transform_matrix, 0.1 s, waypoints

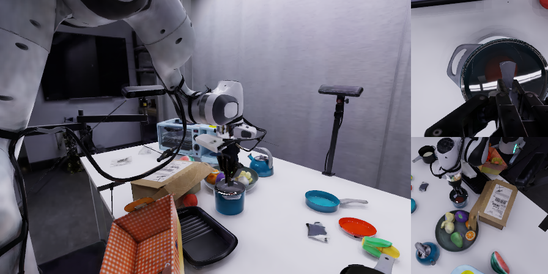R 588 122 103, 0 1 -100, 14 99 1, 12. Camera 105 -411 458, 57 78 -25, 81 -59 -3
matrix: -0.990 0.139 0.001 0.588 0.139 0.990 0.009 0.122 0.000 0.009 -1.000 0.103; gripper: 0.012

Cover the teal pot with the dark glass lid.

matrix: -0.990 0.144 -0.005 0.589 0.144 0.990 -0.002 0.121 0.005 -0.002 -1.000 0.102; gripper: 0.040
